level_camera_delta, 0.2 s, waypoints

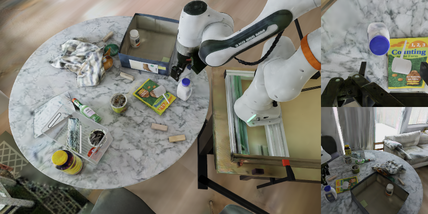R 101 796 560, -2 100 -1, -68 -2 -74, 81. Camera 992, 0 89 45, 100 0 0

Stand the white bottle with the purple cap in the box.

R522501502501504498499
